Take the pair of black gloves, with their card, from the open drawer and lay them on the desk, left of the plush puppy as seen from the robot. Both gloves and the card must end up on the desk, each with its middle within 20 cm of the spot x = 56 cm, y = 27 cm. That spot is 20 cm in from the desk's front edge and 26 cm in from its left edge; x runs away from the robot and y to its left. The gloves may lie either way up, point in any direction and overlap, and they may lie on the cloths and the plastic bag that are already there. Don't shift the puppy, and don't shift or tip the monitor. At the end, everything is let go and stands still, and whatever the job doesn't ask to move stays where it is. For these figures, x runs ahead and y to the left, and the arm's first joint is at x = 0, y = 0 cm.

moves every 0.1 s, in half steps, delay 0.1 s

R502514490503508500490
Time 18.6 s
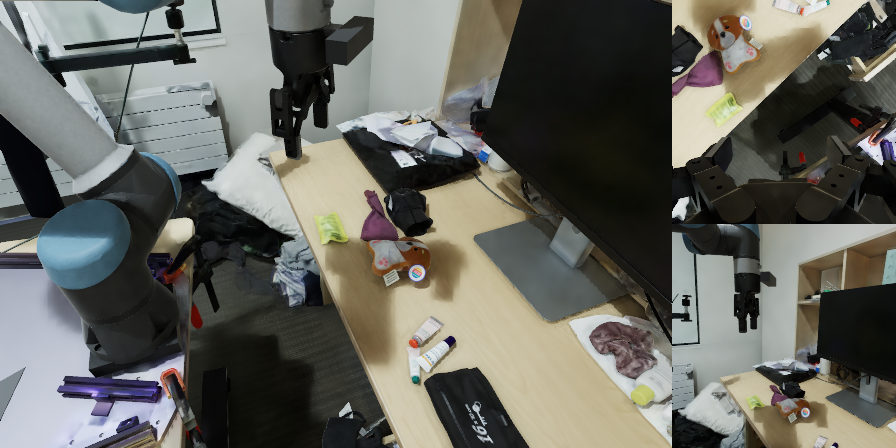C543 R490579378501600500462501408085

R501528480504516499490
R504560459509532498490
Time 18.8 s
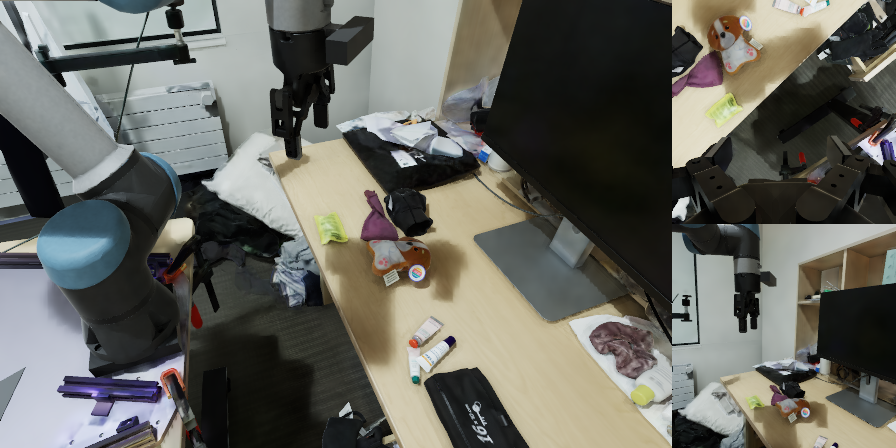C543 R490579378501600501461501408085

R503588441513548496490
R506624417520566495500
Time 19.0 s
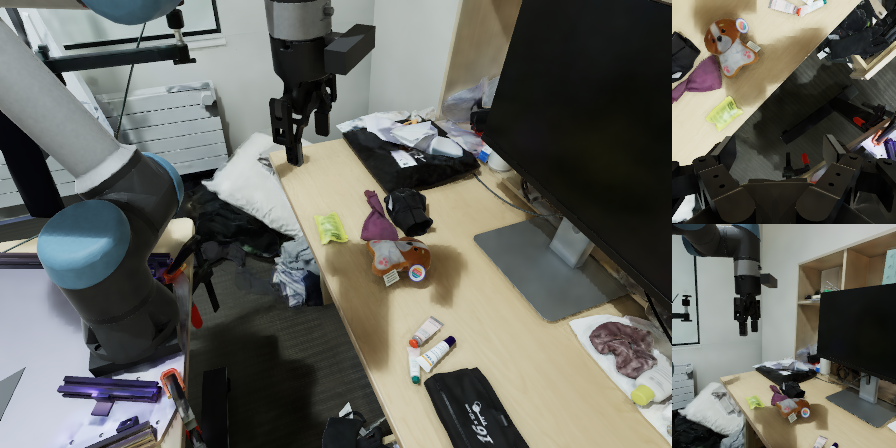C543 R490582376502600502456503410077

R505650398524580494500
R507670386527592491500
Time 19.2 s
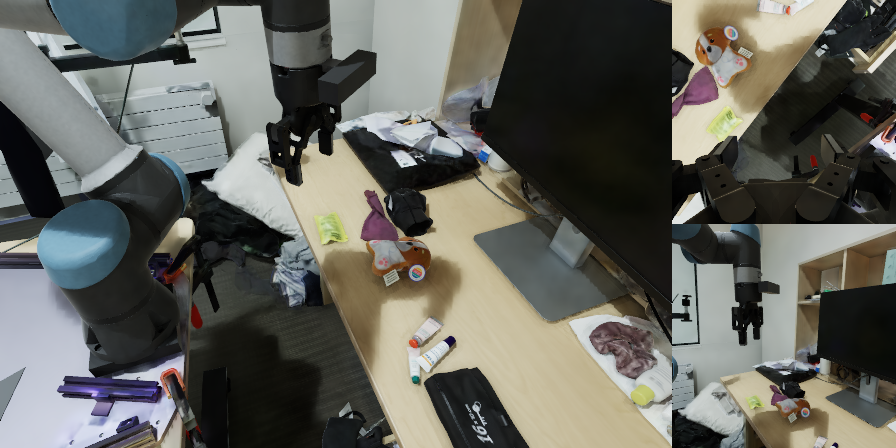C543 R491588371503600505446506416075

R506684379529598493500
R507690373530602492500
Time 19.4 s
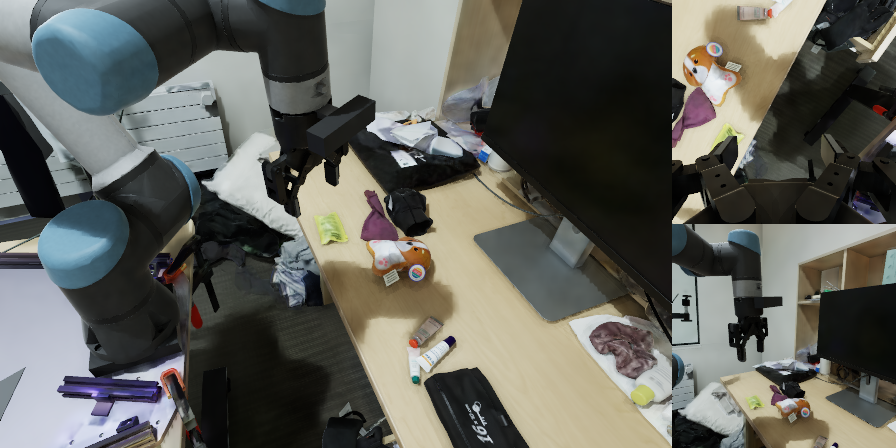C543 R492598364506599510431511428075

R505692371530604492500
R507694373530604492500
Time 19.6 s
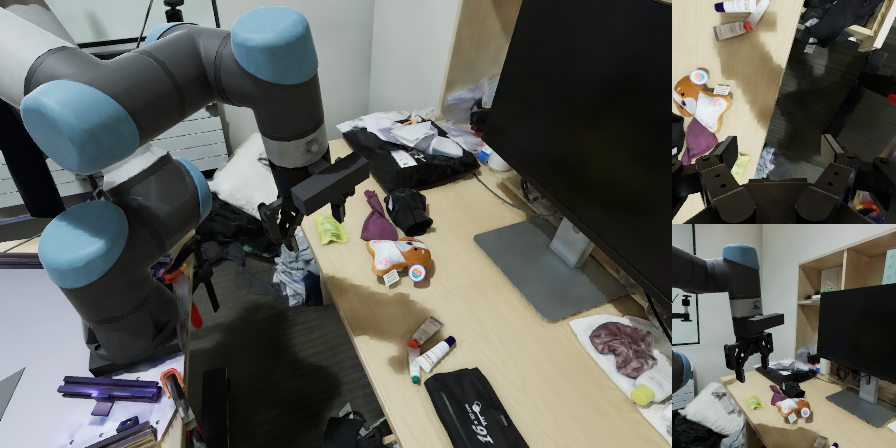C543 R493609357511598514418517445075

R507694373530604492500
R509696382530604492500
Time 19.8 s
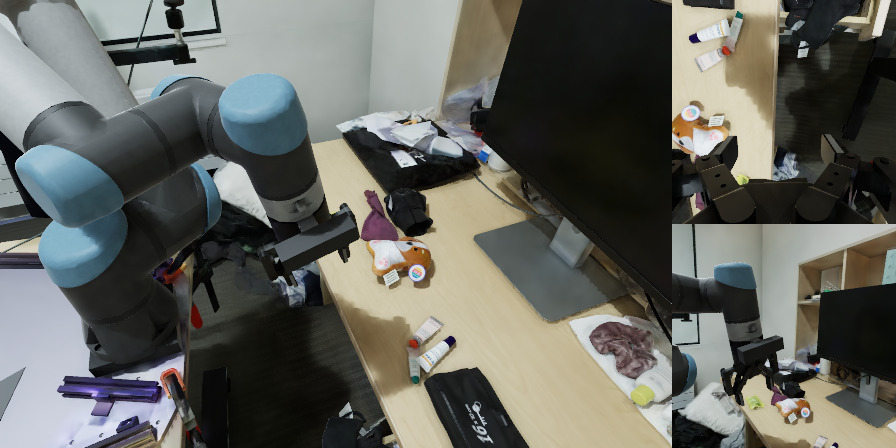C543 R494620349516597517409521465075

R510698389530606492500
R512694406529590493500
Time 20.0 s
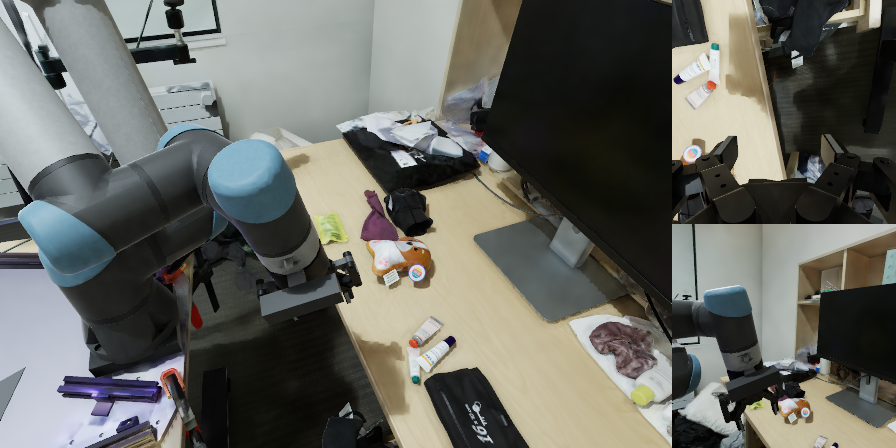C543 R495632341522596519404525487075

R513690419524576494500
R516684437517550495500
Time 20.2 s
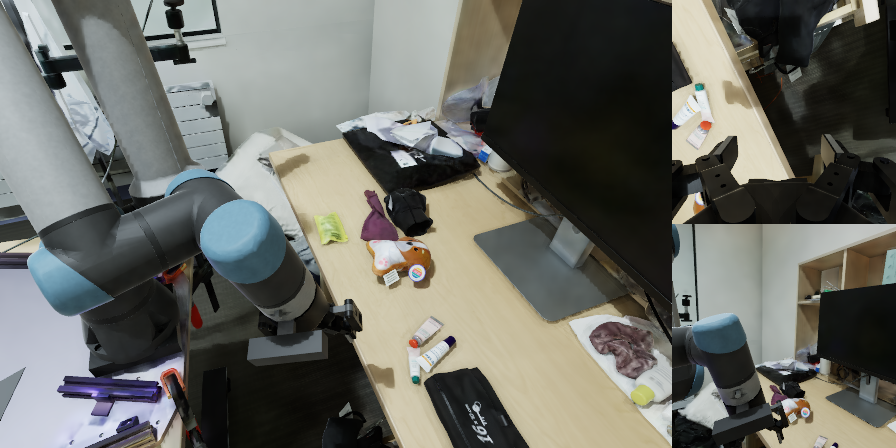C543 R496647332529594519404527512075

R518682449511532498500
R520674463507516499500
